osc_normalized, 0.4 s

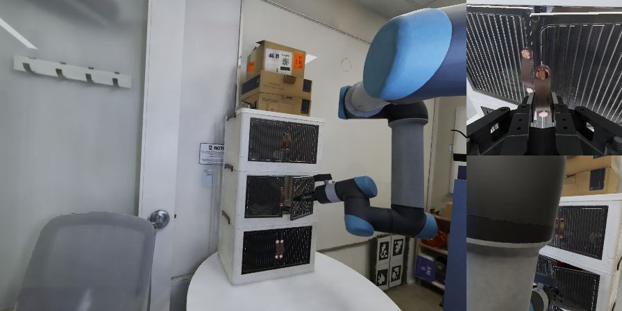R 621 -128 424, 90 23 -38, 24 -97 0, 19. Camera -68 461 628, 94 -35 -3, -35 -94 6

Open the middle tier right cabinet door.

[-0.048, -0.028, 0.005, 0.000, -0.002, 0.062, 1.00]
